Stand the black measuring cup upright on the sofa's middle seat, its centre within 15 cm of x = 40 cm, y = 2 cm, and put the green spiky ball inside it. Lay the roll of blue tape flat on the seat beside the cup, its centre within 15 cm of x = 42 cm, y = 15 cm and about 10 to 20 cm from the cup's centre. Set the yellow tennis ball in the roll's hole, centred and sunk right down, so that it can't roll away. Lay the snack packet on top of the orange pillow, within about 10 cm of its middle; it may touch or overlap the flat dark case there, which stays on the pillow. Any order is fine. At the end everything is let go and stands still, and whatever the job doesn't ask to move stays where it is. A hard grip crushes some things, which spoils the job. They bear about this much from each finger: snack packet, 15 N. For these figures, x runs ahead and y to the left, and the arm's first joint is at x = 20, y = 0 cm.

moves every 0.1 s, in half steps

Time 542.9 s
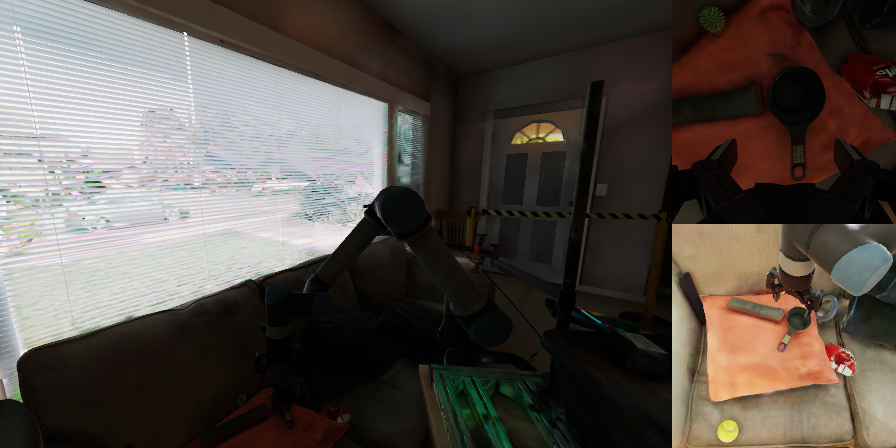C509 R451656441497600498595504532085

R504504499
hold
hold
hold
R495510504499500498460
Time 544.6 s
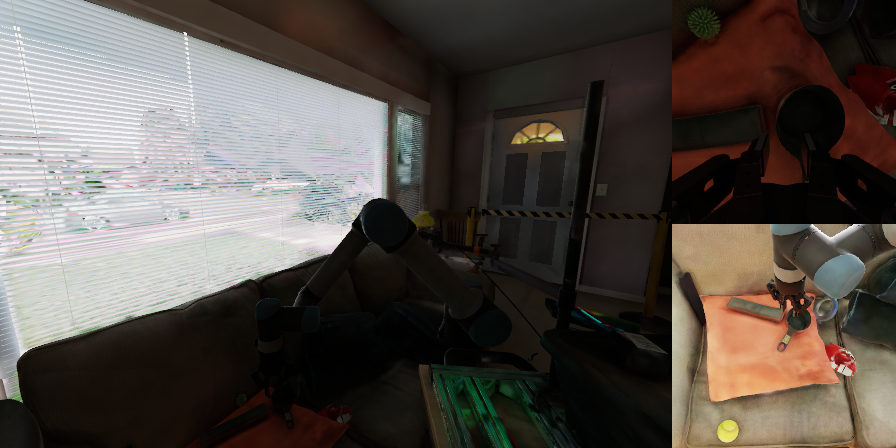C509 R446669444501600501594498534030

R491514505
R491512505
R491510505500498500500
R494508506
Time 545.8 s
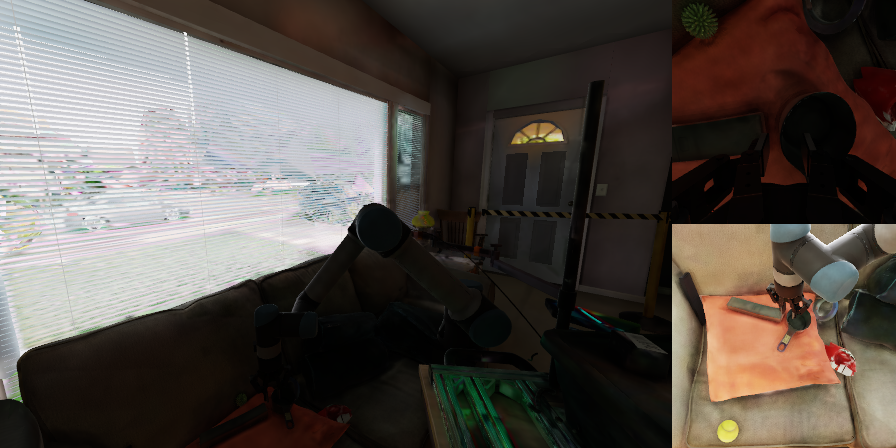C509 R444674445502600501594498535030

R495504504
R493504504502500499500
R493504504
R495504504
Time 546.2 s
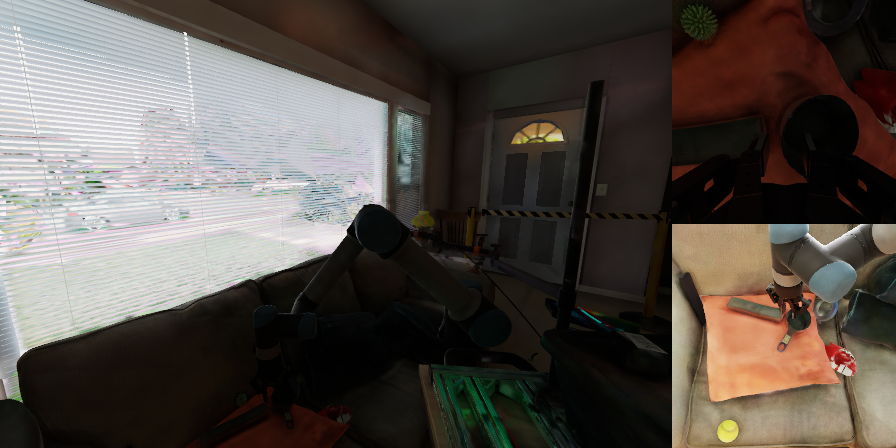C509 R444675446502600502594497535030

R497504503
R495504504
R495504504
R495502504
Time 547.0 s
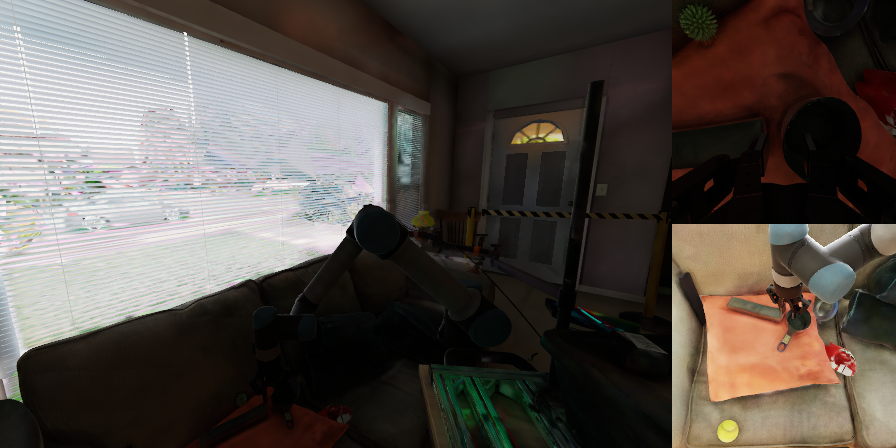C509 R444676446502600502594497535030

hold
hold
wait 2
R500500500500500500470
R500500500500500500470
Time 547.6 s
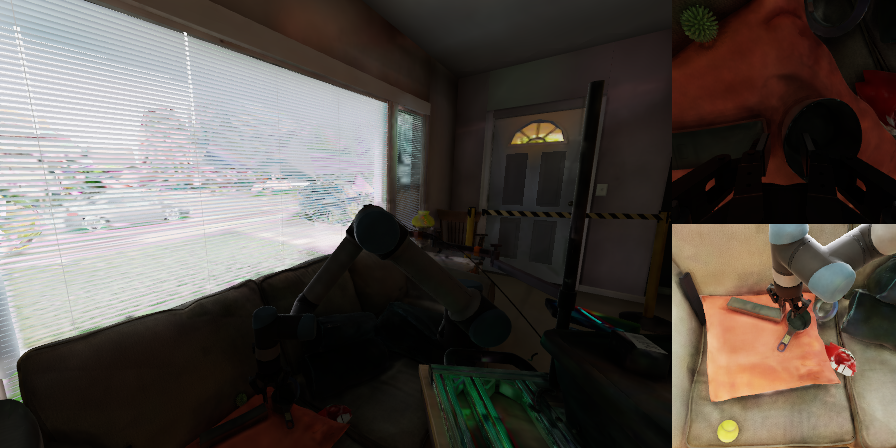C509 R443675446502600502594497535021

R500500500500500500472
R500500500500500500487
hold
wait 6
R500470500
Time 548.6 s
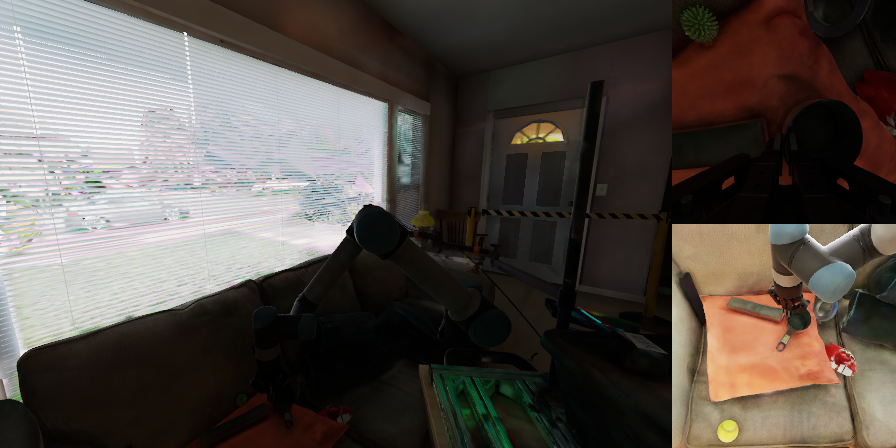C509 R443675446502600502594497535005

R500438500
R500444500
R500474500
R502496499
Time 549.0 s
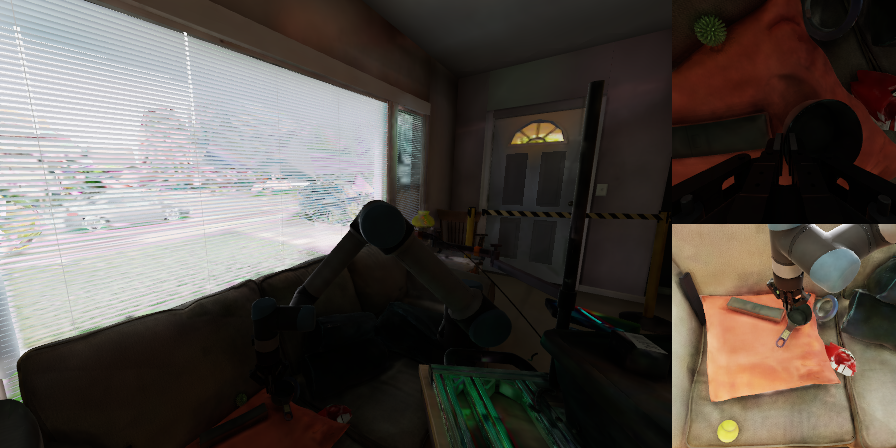C509 R443668446502600502594497535005

R502496499
R502496499
R502496499
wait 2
R511504509500498500496
R541522537501492497496
R583542572503482497496
R627556599507474496496
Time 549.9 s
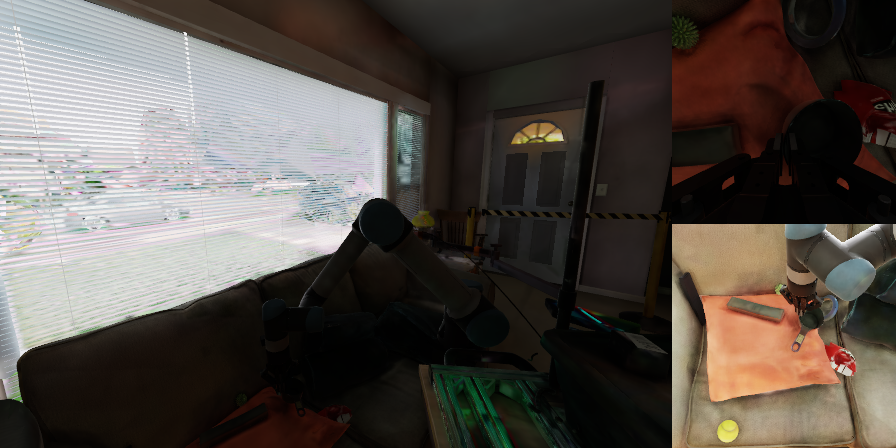C509 R454673454504600503591495541005

R661558607506470494496
R683550604506468492496
R689538588506470492496
R678522566506472492496
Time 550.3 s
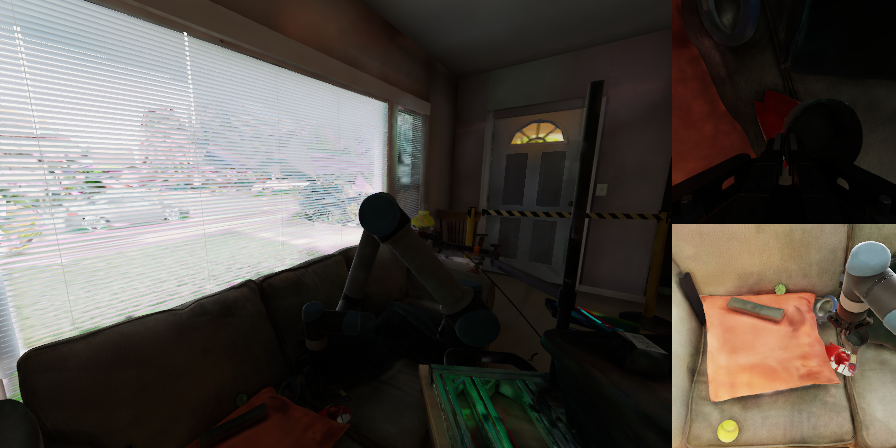C509 R487682472508599508581489558005

R644510545505478494496
R592502528501484496496
R540500513500494500496
R508498504
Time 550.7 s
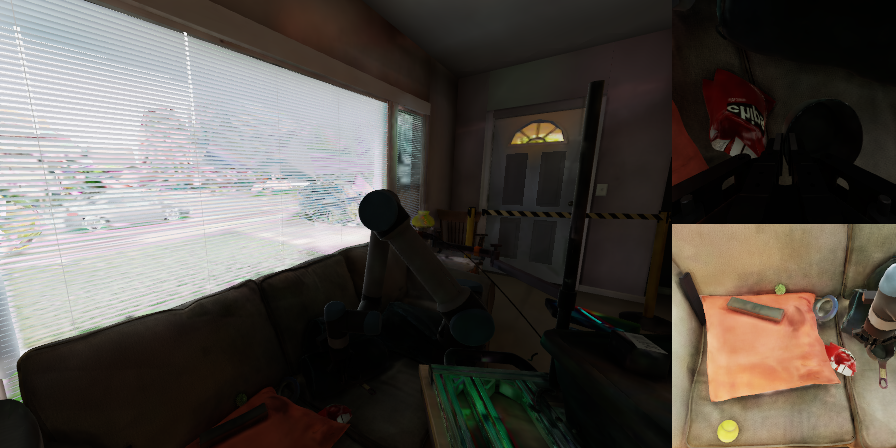C509 R503683476510599510575486564005

hold
hold
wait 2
R504506505500498500496
R514522519502496499496
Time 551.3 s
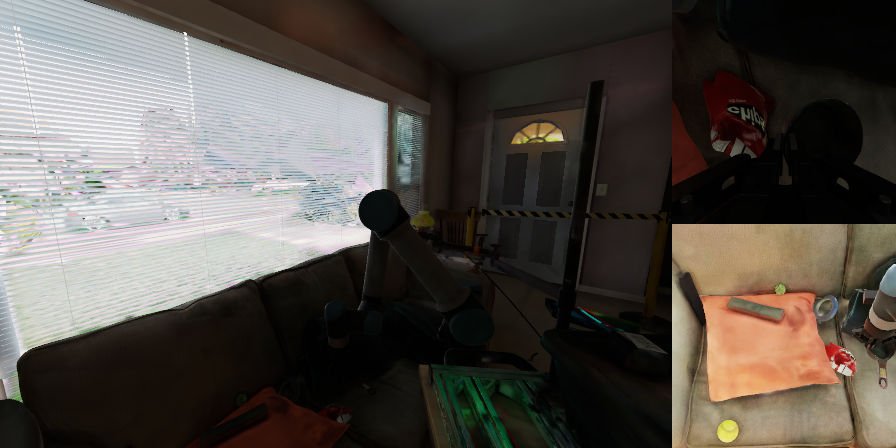C509 R503684477509599510575487565005

R532546536501492497496
R553566550501490497496
R575578558501486497496
R590580560503484497496
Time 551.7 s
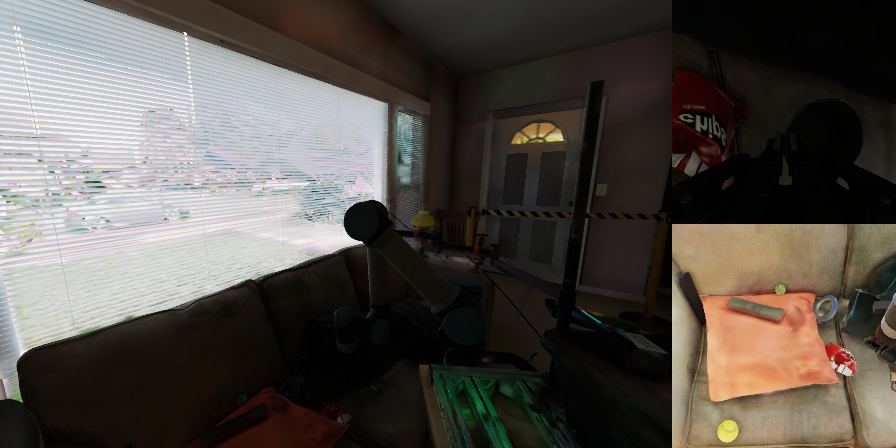C509 R513695487509599512570485570005

R601576554505482494496
R607566546504484492496
R609554535502484493496
R602542525502486493496
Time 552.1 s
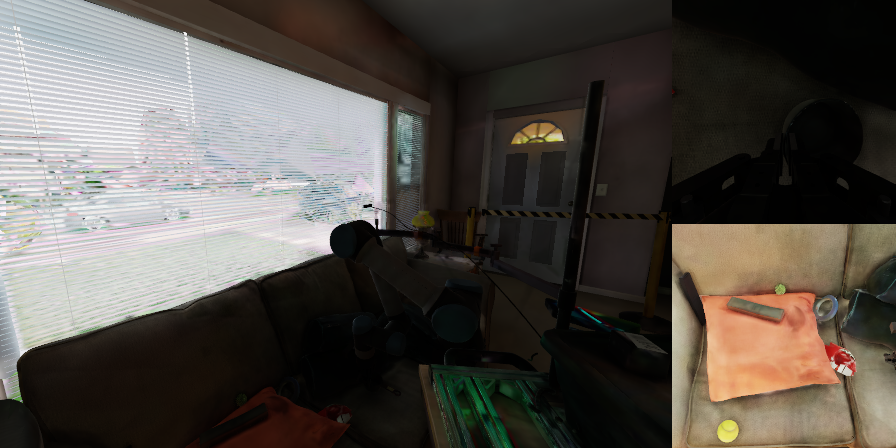C509 R531706495510598516562481576005

R588530514500486494496
R568520508500490494496
R545510503501494496496
R523506499
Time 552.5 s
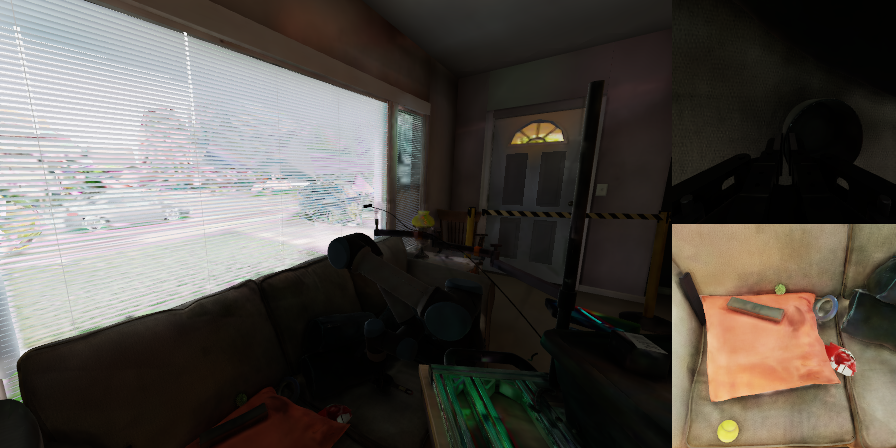C509 R542709497512598517557479579005

R510504497
R505504496
R505502496
R505502496
R503504497
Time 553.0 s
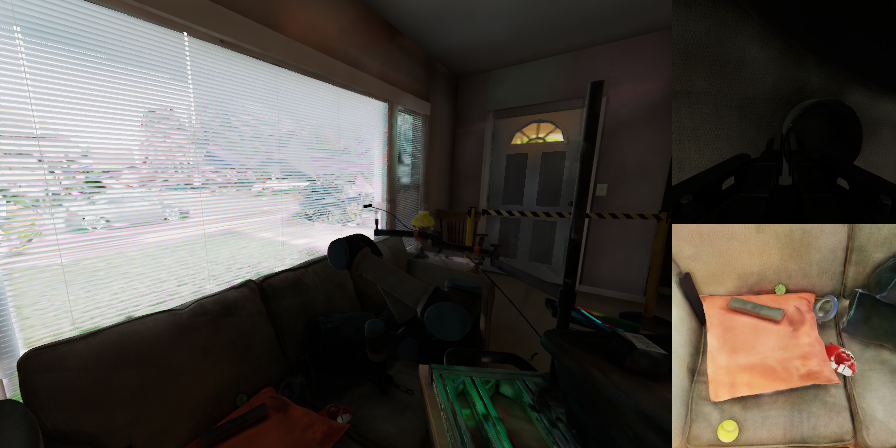C509 R542709497512598518557479579005

R501502497
hold
hold
hold
hold
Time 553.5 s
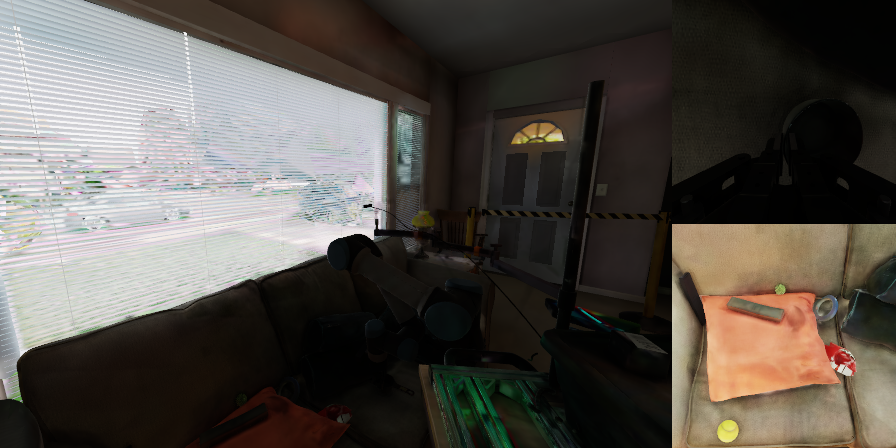C509 R543709497512598517557479579005

R500498500500500500540
R500496500500500500540
R488466495498498501540
R476438491496496501540
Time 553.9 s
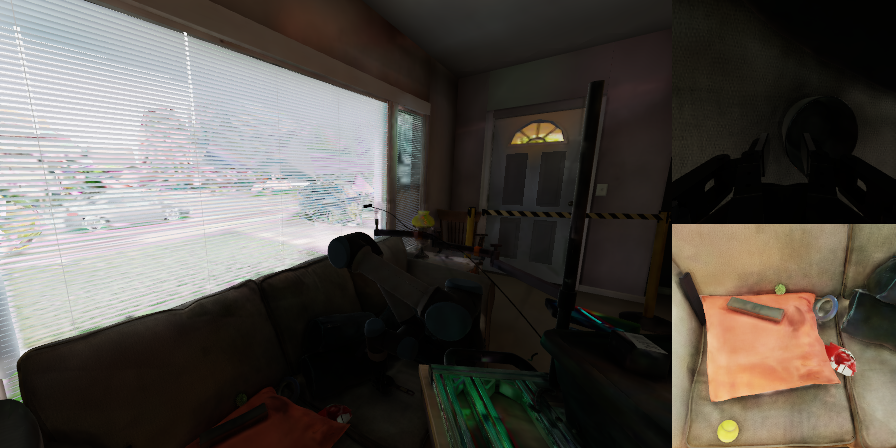C509 R542706496512598517556479580035

R457420488493490504540
R446424488492486507540
R438426488492482507532
R436426489492482507520
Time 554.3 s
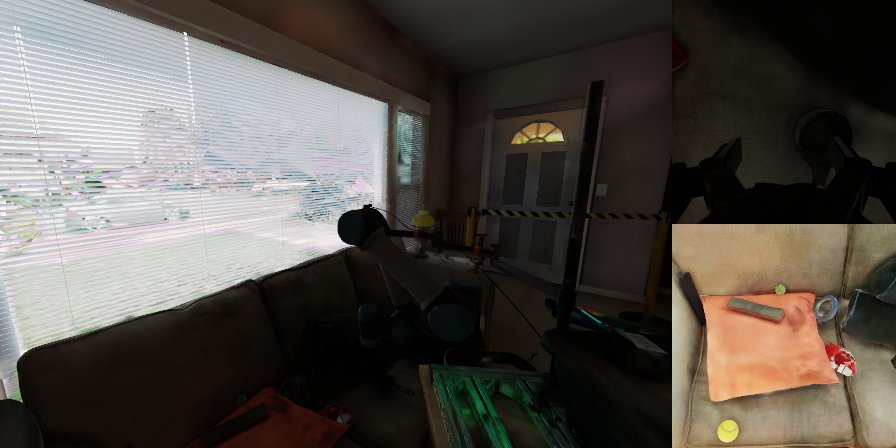C509 R532692494508599512550485586081

R458454494495490504508
R479480498
hold
hold
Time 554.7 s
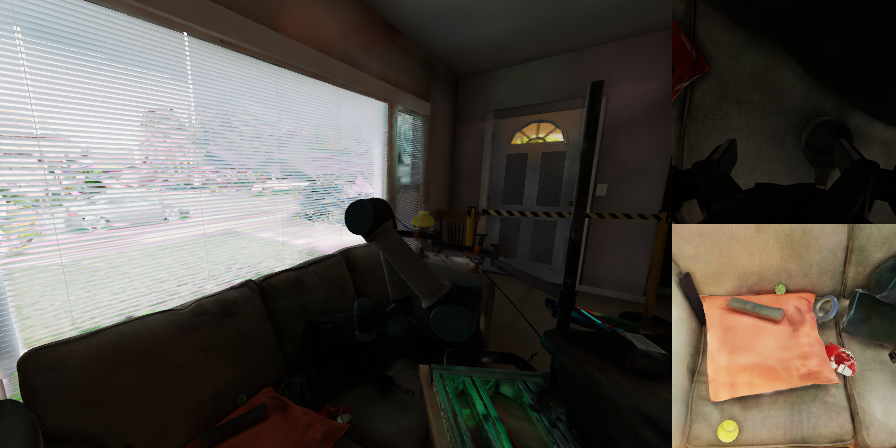C509 R529688493507599511547487587085

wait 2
R479508494499498503500
R435534472499496503500
R384564438497492503500
R355584405494492502500
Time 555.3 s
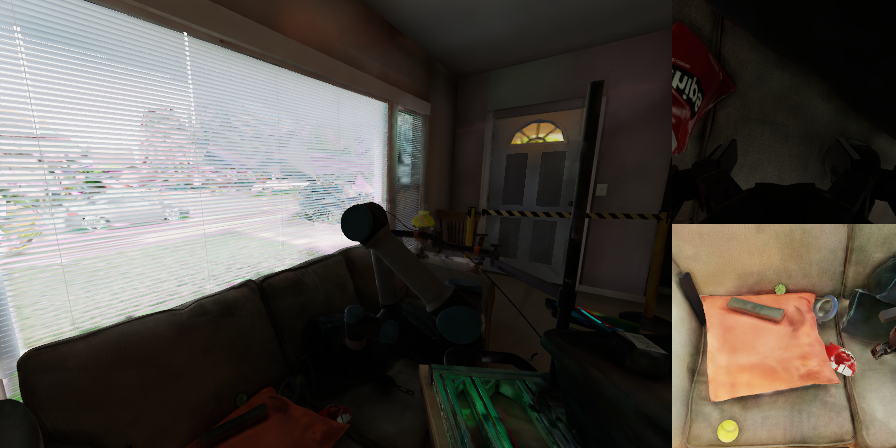C509 R514695486505599510545489589085

R367580391494492502500
R410558413496494501500
R461528456
R492510488
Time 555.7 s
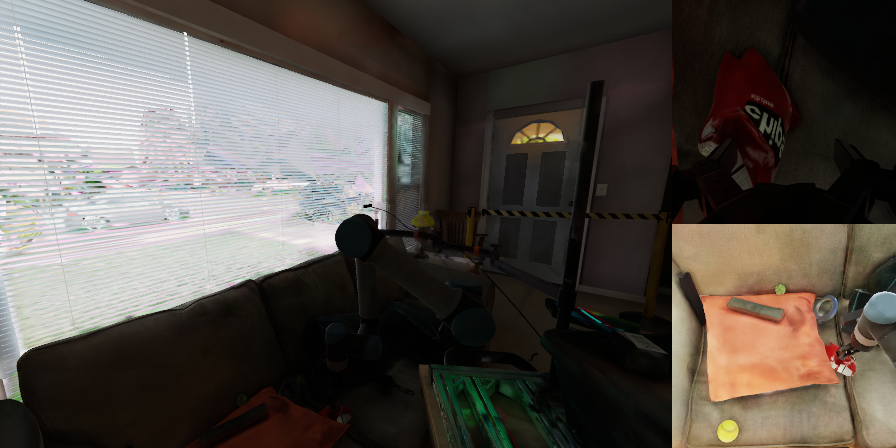C509 R499704473503600508541491591085

R504504499
R504504499
R504504499
R504504499
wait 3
R500502500
R500504500
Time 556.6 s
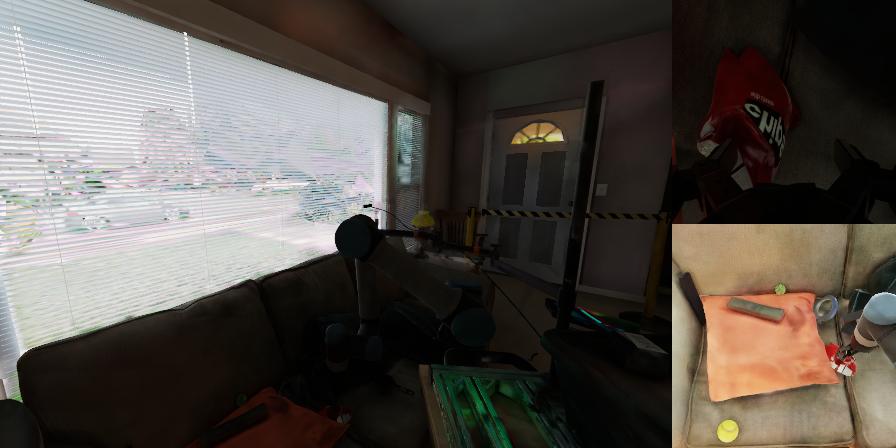C509 R500705473504600508541491591085

hold
R498504501
R498504501
hold
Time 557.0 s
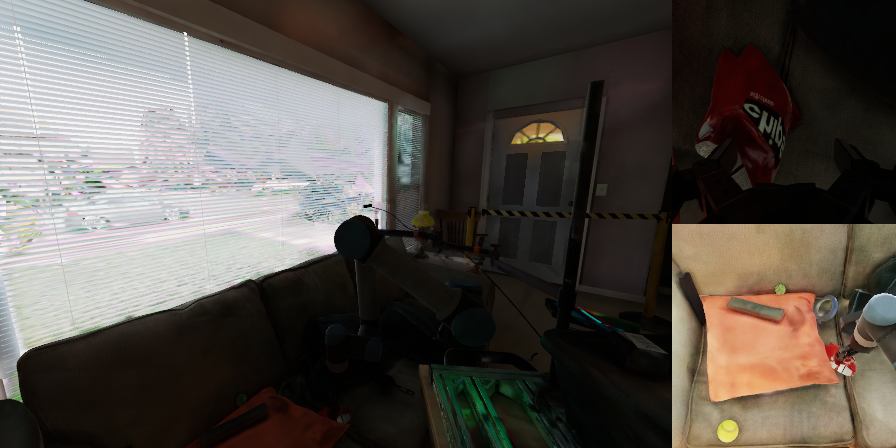C509 R500705473504600508541491591085

R500500500
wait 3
R500502500
R500504500
R511504507
R519502513
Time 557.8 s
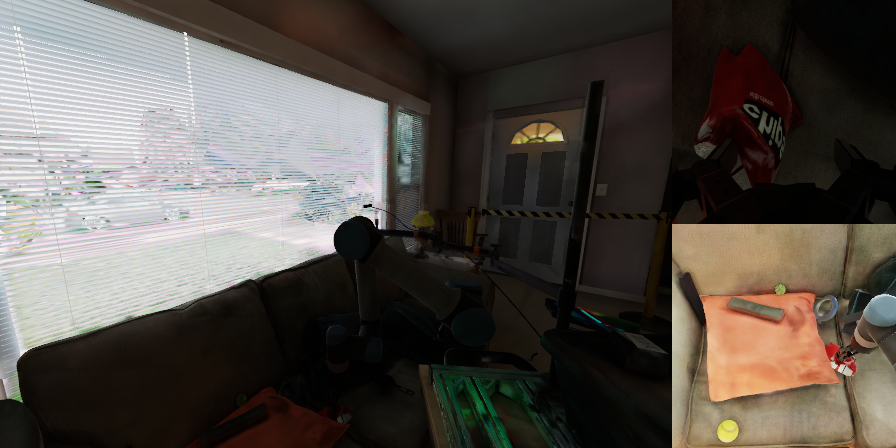C509 R500706474503600508542491591085

R529500518
R531502518
R531502518
R531502518
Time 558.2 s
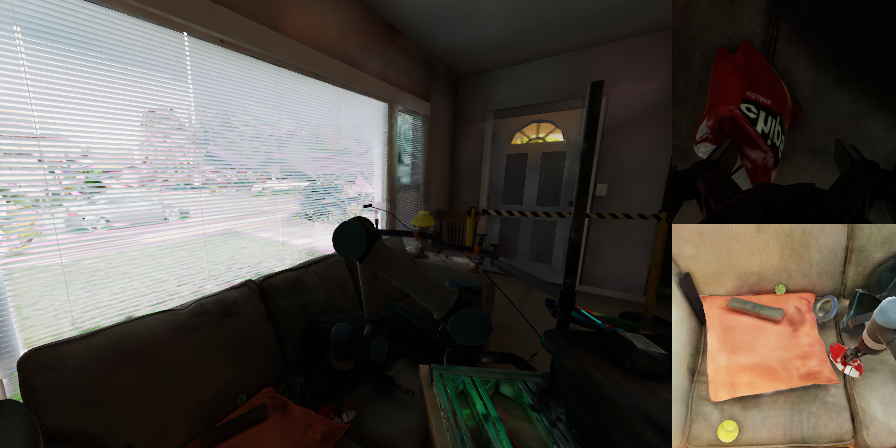C509 R505706477503600508542492591085

R525502513
R527502513
R528502514
R533502517
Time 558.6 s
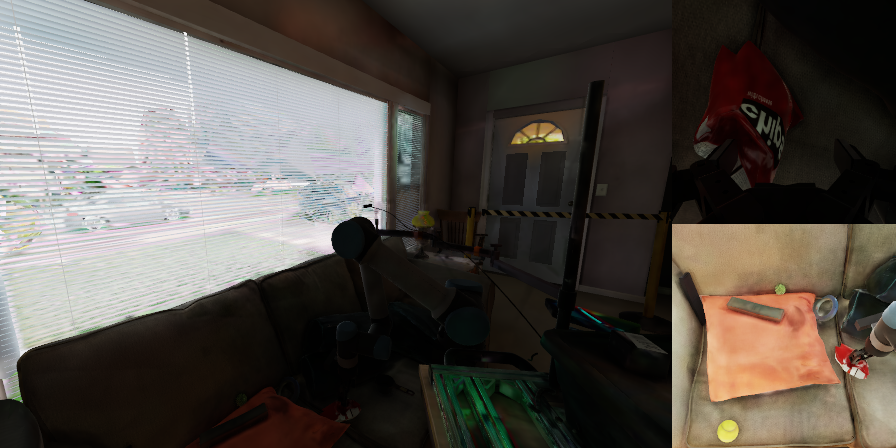C509 R509706480503600508542492591085

R531502518
R530502516
R529502514
R527502513
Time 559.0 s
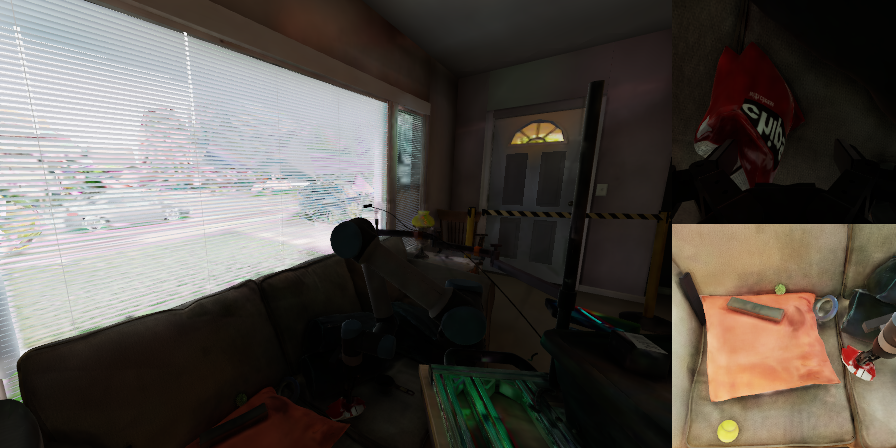C509 R514706482503600508542492590085

R524502511
R523502512
R520502511
R519500509
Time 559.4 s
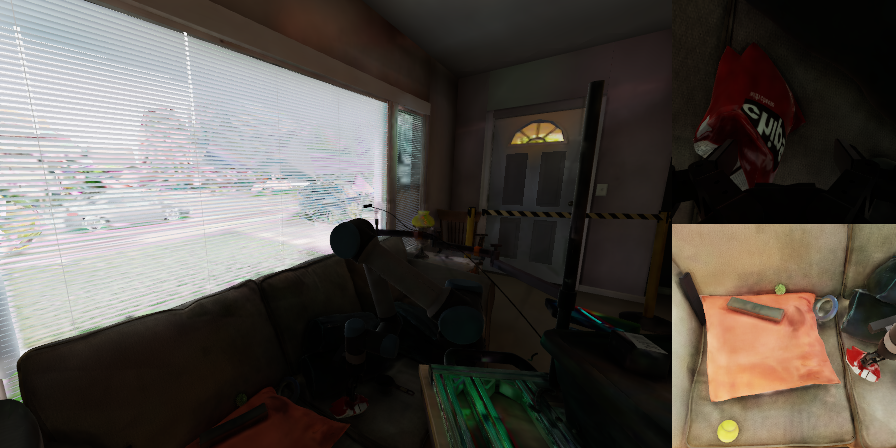C509 R517706485503600508542492590085

R517500507
R516502505
R514502506
R516502505
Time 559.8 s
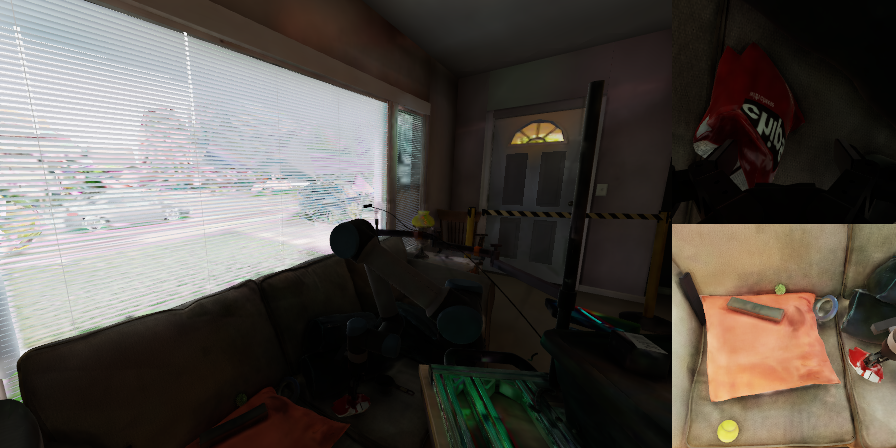C509 R519706486503600508542492590085

R514502506
R514502504
R511502503
R511502503
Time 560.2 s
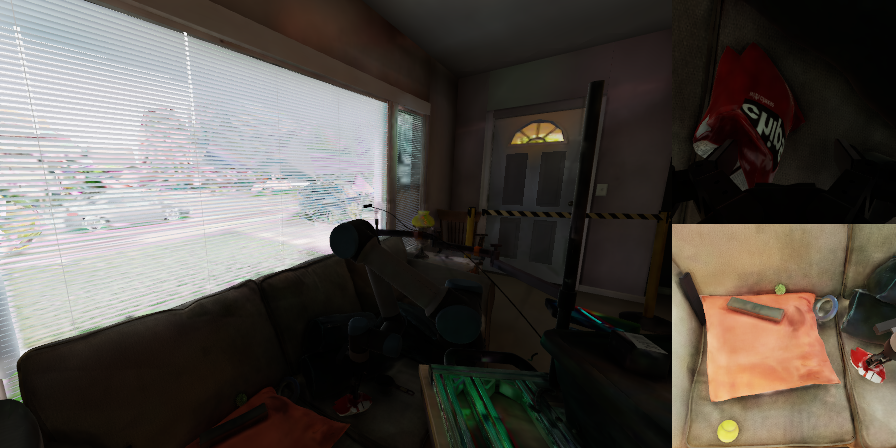C509 R520706487503600508542492590085

R511502503
R511500503
R511500501
R509502501
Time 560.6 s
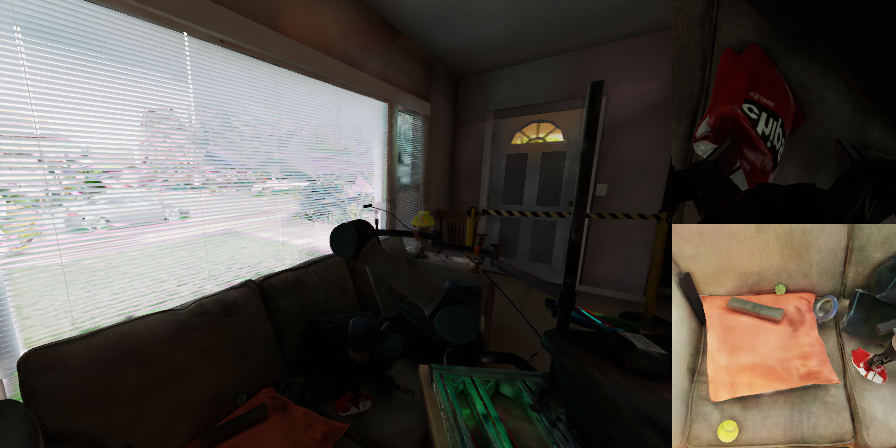C509 R521706487503600508542492590085

R509502501
R509502503
R511500503
R511502503
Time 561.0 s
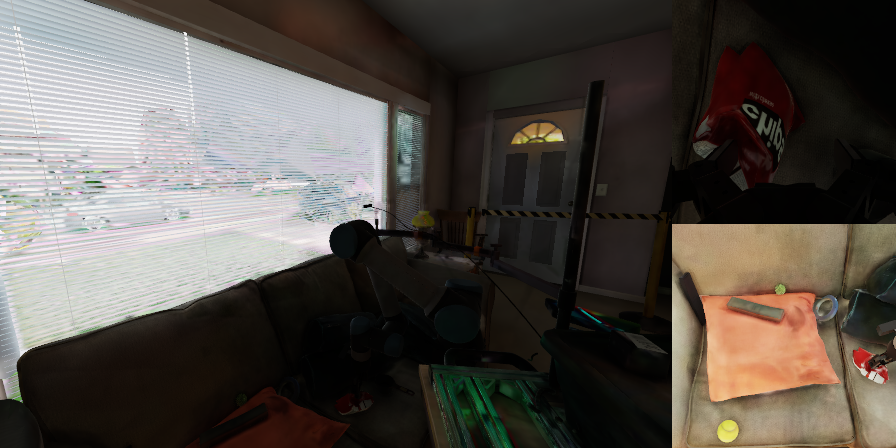C509 R522706488503600508542492590085

R511502501
R509502501
R509500501
R509502501
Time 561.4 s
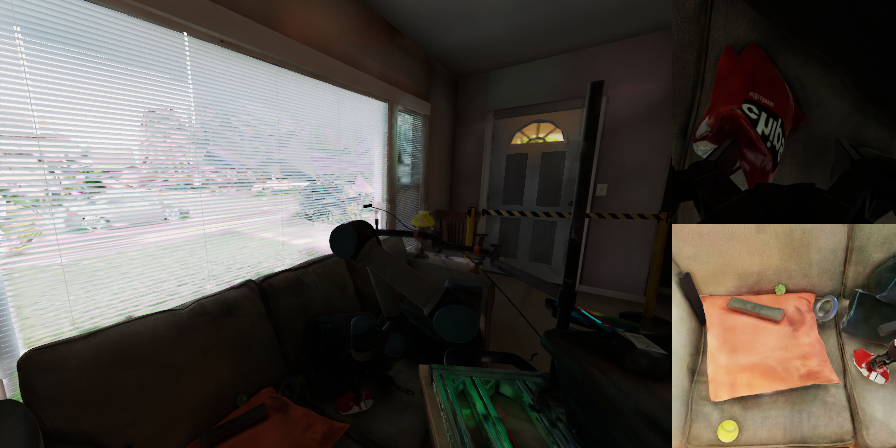C509 R522706488503600508542492590085

R506502500
R506502498
R504500499
R504500499
R504500499
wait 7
R497480490506492494500
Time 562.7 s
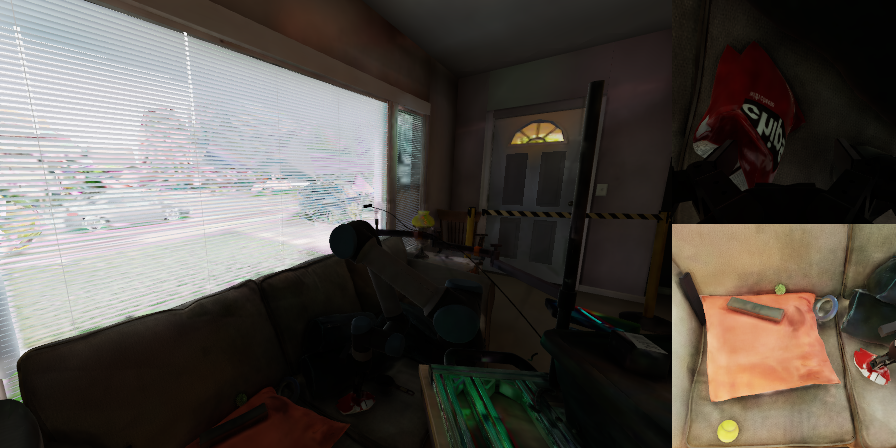C509 R523705488504600508541491591085

R492458482515484489500
R485454473523476487500
R483466474525474486500
R483476472525472486500
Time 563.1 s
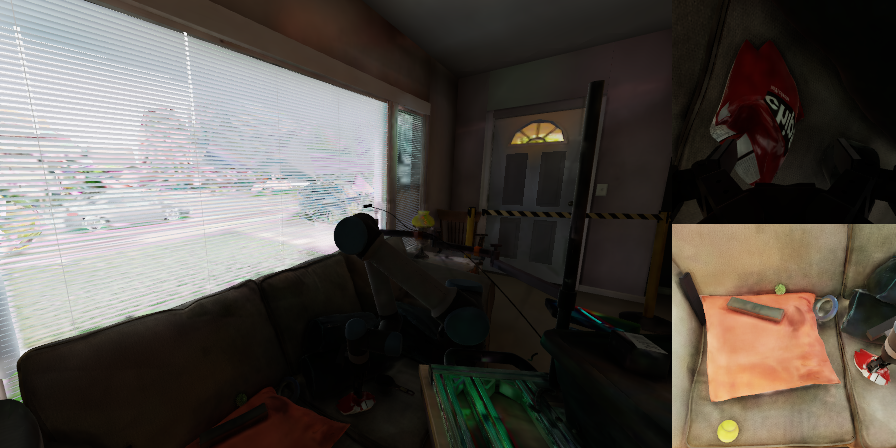C509 R522699484511597522526475593085

R481474472525474486500
R478474471523474487500
R476474472523474487500
R476474470525474486500
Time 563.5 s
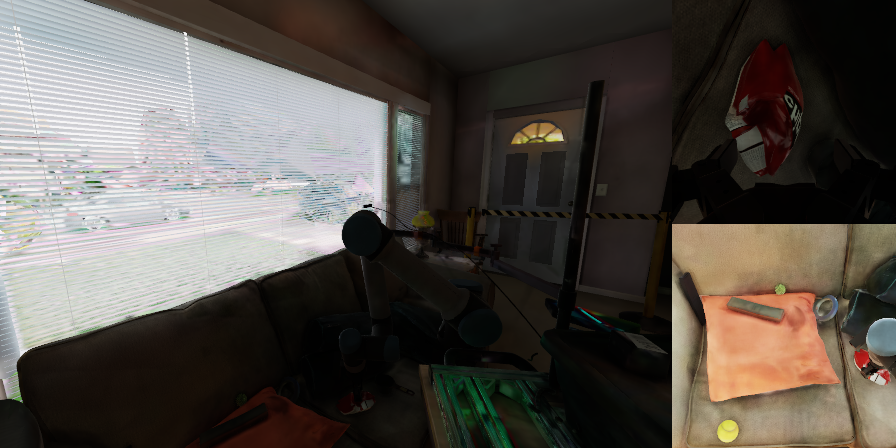C509 R519695478515591539507460591085

R478474469526474488500
R481482481517484493500
R489490493506492498500
R492496500
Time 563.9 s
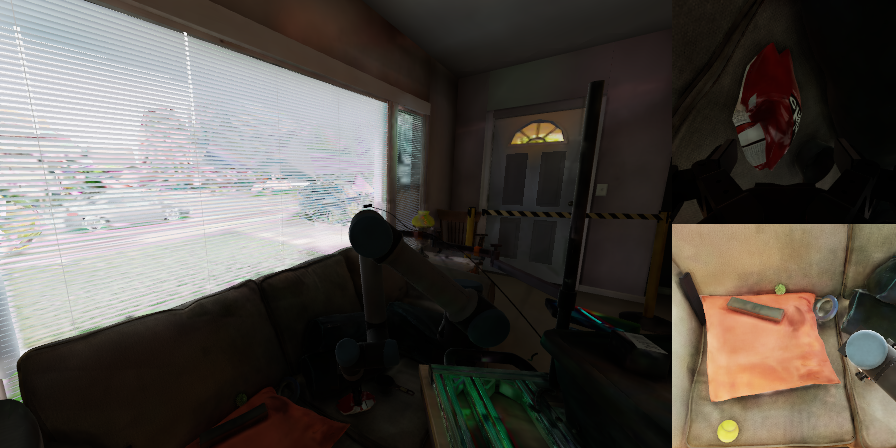C509 R517692475516586549496451587085

R494498500
R494498500
R494498500
R496498499
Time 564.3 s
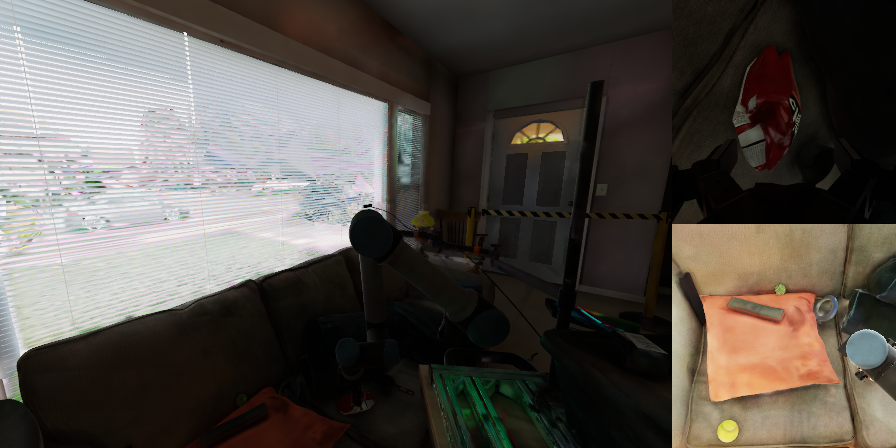C509 R517692475515586548496452587085

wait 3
R497524503
R499576511496502501500
R508624518
R516618516496504499500
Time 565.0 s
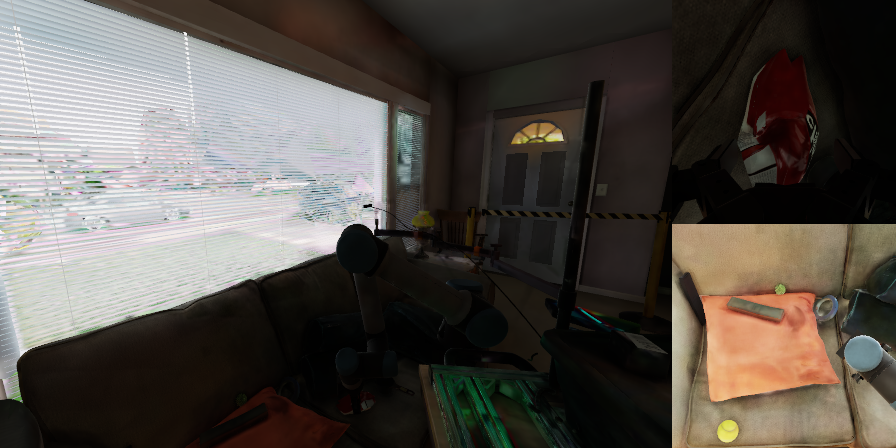C509 R517706477515587547497453588085

R513566508
R507520502
R504504501
R504502501
R504502501
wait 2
R503502501
R503504501
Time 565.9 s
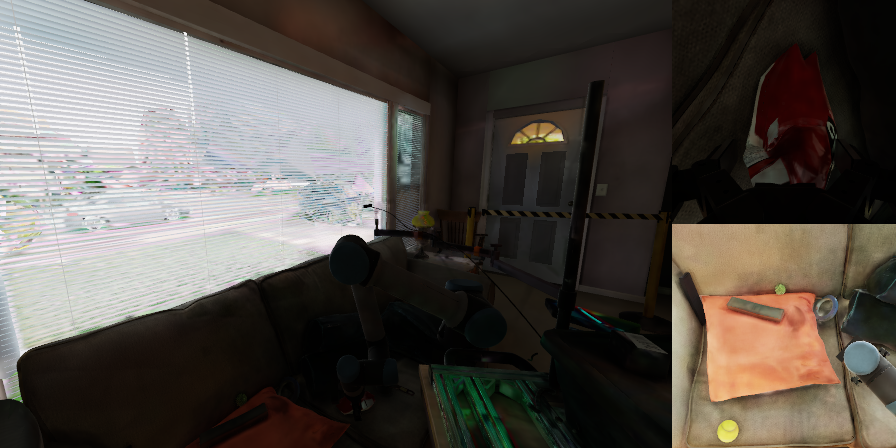C509 R518711478516587546498454589085

R503504501
R501504502
R501504502
R501506504
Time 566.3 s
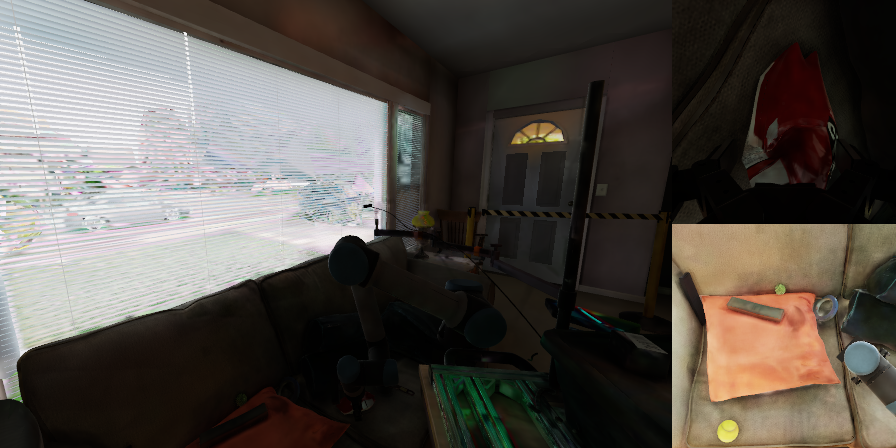C509 R518712478516587546498454589085

R500500500
R500500500
R499498498
hold
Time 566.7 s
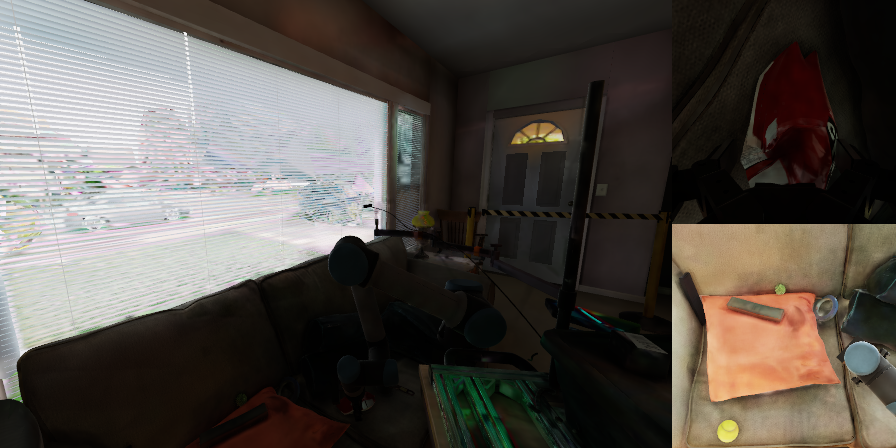C509 R518712478516587546498454589085

hold
R497498499500500500494
R497498499500500500494
R498498501500500500494
hold
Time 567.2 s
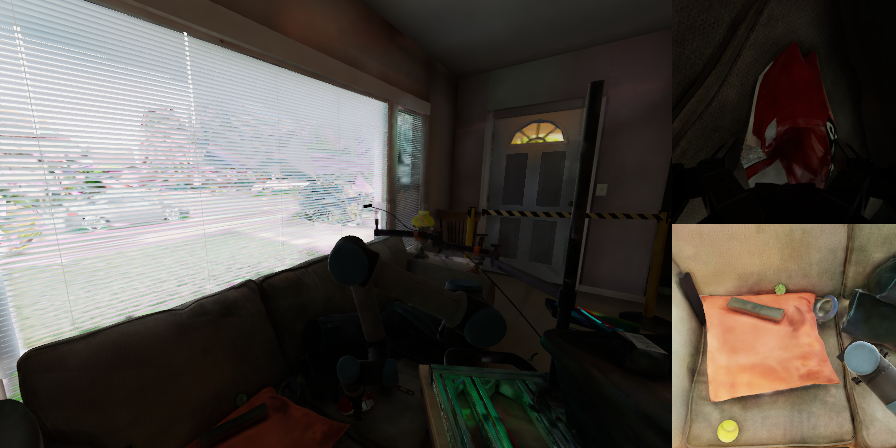C509 R518712478516587546498454589079

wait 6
R498462482
R499426465501502502500
R493404444502506506500
R489410437504508507500
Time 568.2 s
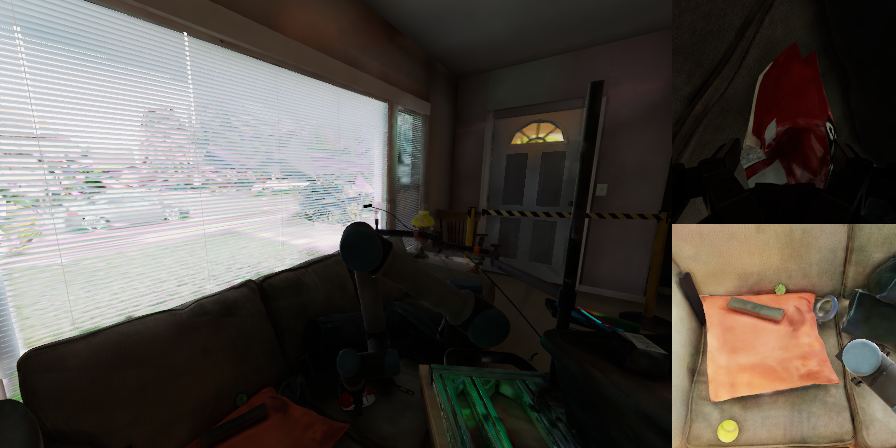C509 R518700472516587546500453588079

R484414428504508507500
R484414428504508507500
R481414426504510507500
R481414426504510507500
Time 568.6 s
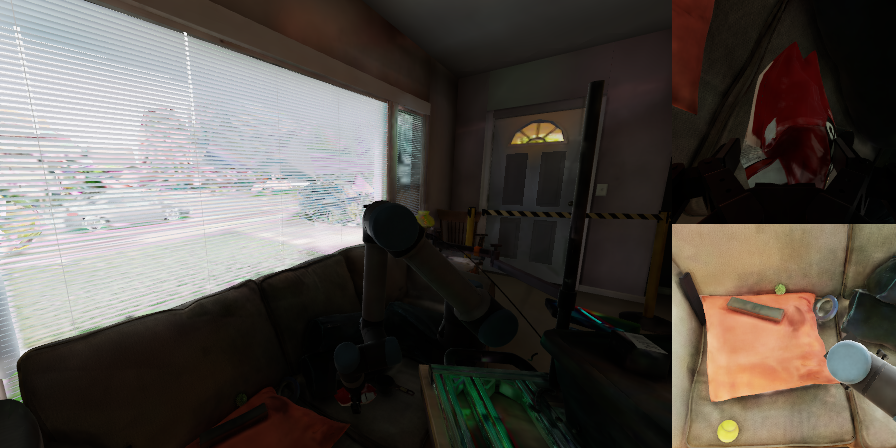C509 R516685459516586548507450587079

R481414426502510508500
R481414426502508508500
R479414427502510508500
R479414425504510507500
